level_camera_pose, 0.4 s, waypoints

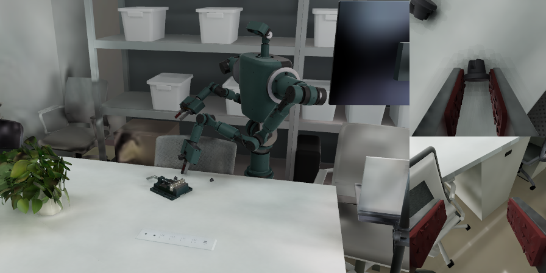R -146 681 2187, -68 53 -50, -58 2 81, 45. L -103 849 1824, -31 94 -12, -36 1 93, 18. Camera 870, 0 34 94, 100 0 0
R463670797432553450442502581045 L474712706469594488464501593018

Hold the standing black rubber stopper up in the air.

R467658774445544429421502561026 L475692697482597514494485599011
